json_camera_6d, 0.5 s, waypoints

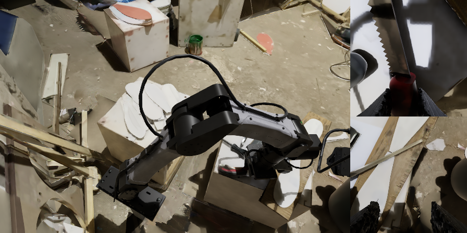R 437 124 593, 8 16 98, 98 16 -10, 50. L 236 172 717, -14 51 85, 8 86 -51, 26. Camera 704, 0 -58 -81
{"right": {"position": [0.437, 0.124, 0.593], "rotation": [0.169, -0.975, 0.146, 0.983, 0.155, -0.101], "gripper": 0.050}, "left": {"position": [0.236, 0.172, 0.717], "rotation": [0.987, 0.001, 0.163, 0.082, 0.859, -0.506], "gripper": 0.026}}

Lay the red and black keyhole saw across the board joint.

{"right": {"position": [0.436, 0.123, 0.594], "rotation": [0.173, -0.974, 0.147, 0.981, 0.158, -0.109], "gripper": 0.051}, "left": {"position": [0.234, 0.149, 0.682], "rotation": [0.987, 0.001, 0.163, 0.082, 0.859, -0.506], "gripper": 0.042}}
